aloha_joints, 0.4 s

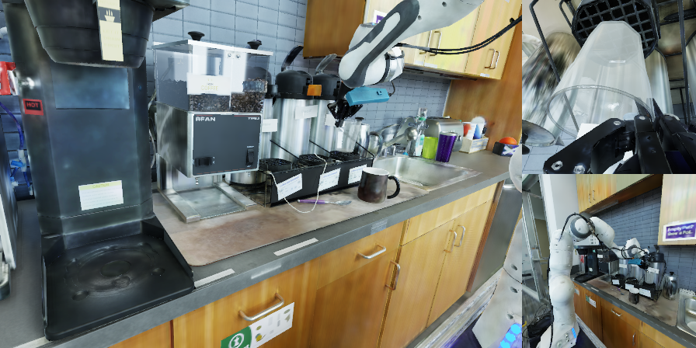R joints -12 9 -10 -115 -10 153 5, 649 -270 228, 42 -28 -86, 36 93 -13, 7. Camera -32 623 345, 75 -60 -29, -61 -79 6
[-0.215, 0.152, -0.170, -2.009, -0.172, 2.676, 0.086, 0.08]

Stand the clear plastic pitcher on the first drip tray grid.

[-0.216, 0.157, -0.174, -2.032, -0.176, 2.704, 0.090, 0.00]
